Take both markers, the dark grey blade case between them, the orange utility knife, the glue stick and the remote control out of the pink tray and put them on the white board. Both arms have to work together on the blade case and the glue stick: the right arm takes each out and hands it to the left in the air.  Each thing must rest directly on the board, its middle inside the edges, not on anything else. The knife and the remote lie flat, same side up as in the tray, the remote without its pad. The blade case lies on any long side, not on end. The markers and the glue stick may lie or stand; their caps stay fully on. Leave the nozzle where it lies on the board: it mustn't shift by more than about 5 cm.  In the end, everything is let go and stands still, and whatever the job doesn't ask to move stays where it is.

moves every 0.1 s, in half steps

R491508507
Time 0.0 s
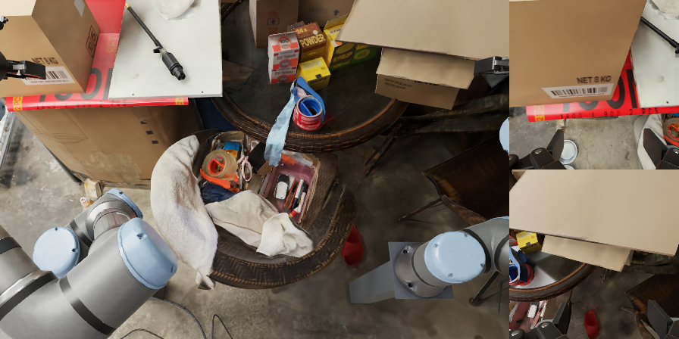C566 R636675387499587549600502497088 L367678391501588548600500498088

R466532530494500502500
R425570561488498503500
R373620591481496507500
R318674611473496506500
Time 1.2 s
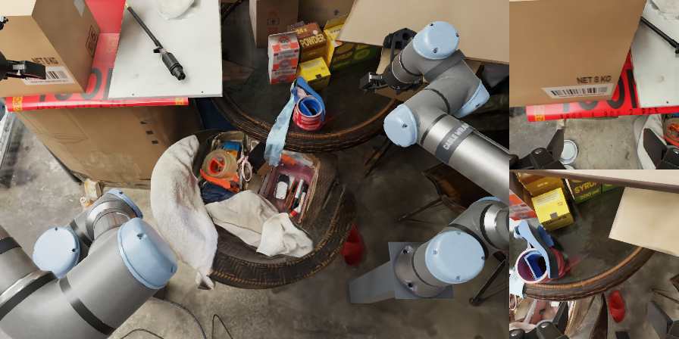C566 R587724407496596527600504499088 L367678391501588548600500498088

R358676470480500493500
R328732434477500488500
R372678443483500489500
R357728404479500484500
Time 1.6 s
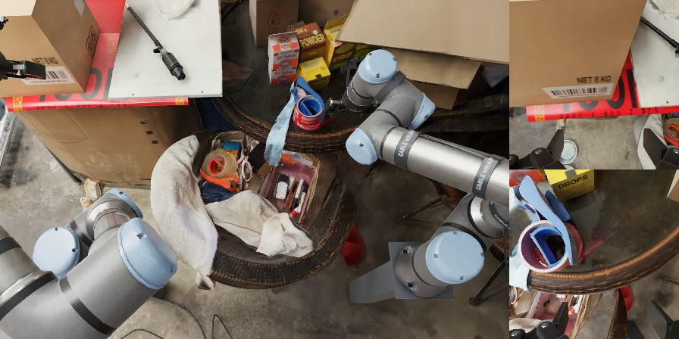C566 R567749402500598518600500499088 L367678391501588548600500498088

R395674420485500487500
R390716384483500483500
R422664406489500487500
R423696374487500481500
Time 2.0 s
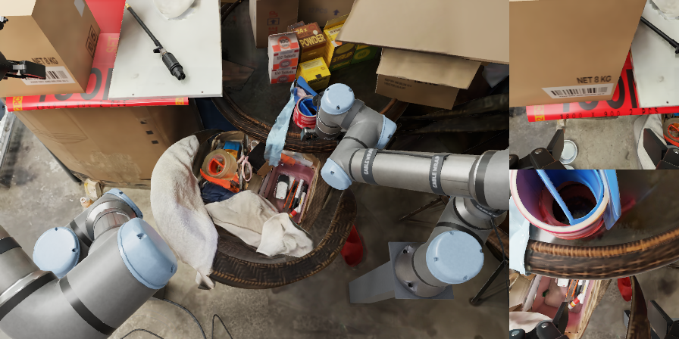C566 R554772390506599512600494499088 L367678391501588548600500498088

R436712351488500477500
R455672376491500481500
R471674366491500479500
R489658371495500480500
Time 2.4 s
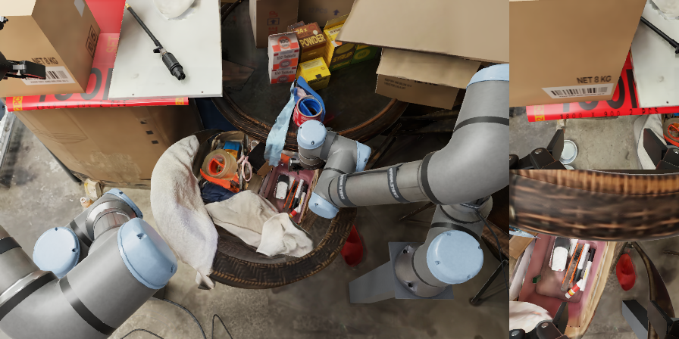C566 R548795374515599508599485500088 L367678391501588548600500498088

R498642382495498482500
R505612404497498484500
R507574434499500490500
R505544462500500494500
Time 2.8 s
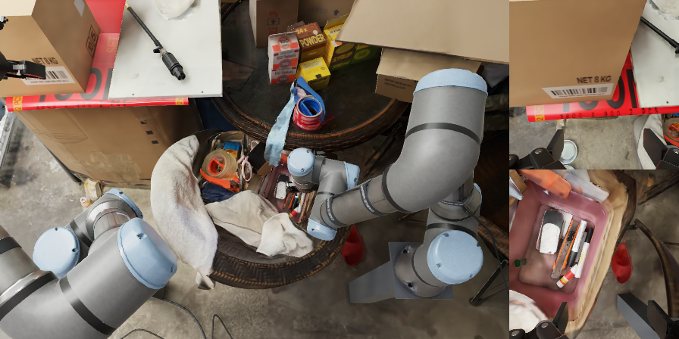C566 R548809362521598507598479500088 L367678391501588548600500498088

R503522480
R503510490
R500506496
R500502498
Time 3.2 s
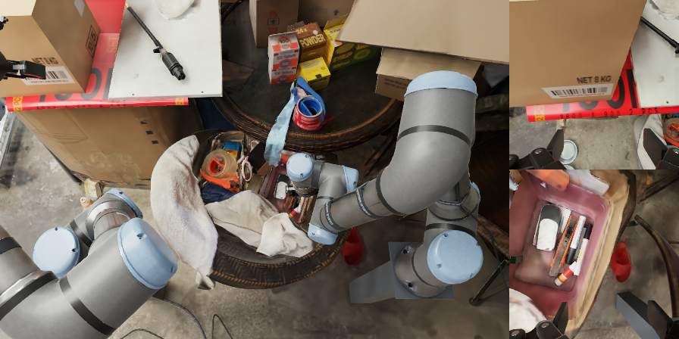C566 R548811361522597507598478500088 L367678391501588548600500498088

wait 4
R492512503500506502500
R469544514504518506500
R442588526507538515500
R419632536511556521500
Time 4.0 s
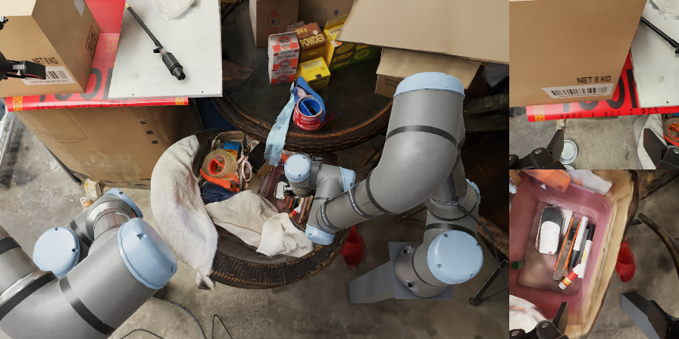C566 R545816362520598507598480493088 L367678391501588548600500498088

R413664542512568527500
R419672540512570527500
R440648532508558523500
R460604521505542516500
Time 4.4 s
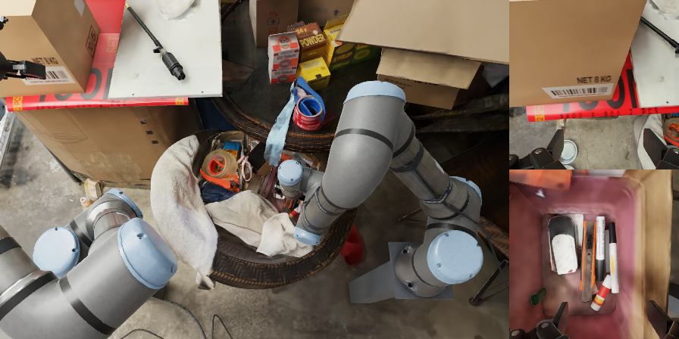C566 R536835366512599507594491466088 L367678391501588548600500498088

R477564512503526510500
R487534507502514506500
R494516504500506502500
R496508504
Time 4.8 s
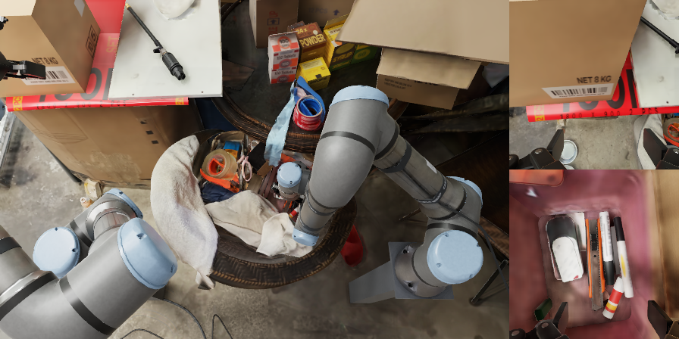C566 R534840367509599507591494459088 L367678391501588548600500498088

R498502502
hold
hold
hold
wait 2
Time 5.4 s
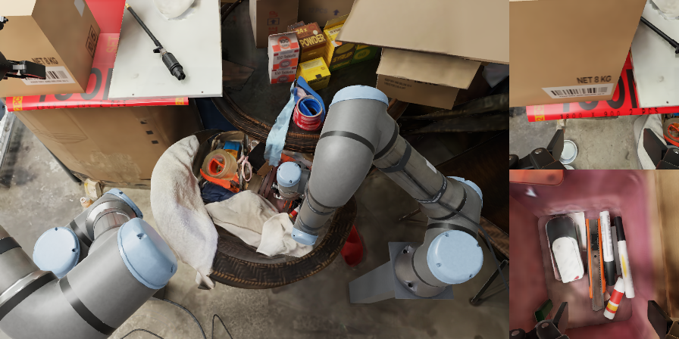C566 R534841368510599507591494458088 L367678391501588548600500498088

R496510500498504500460
R494522498496508500460
R492534497494512500460
R492544495492514497490
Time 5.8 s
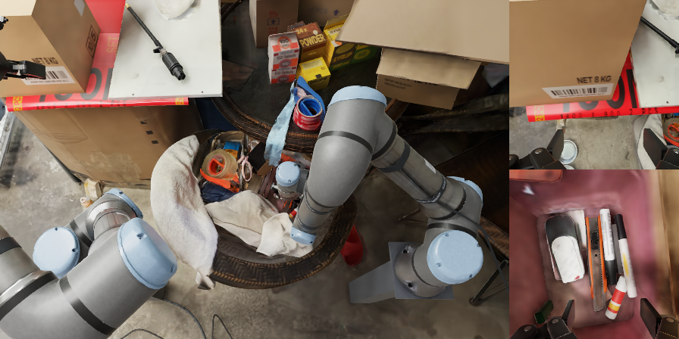C566 R533843368510599505590493456067 L367678391501588548600500498088

R492546495492516497465
R492548495492516497480
R492548495492516497492
R490548497492516497492
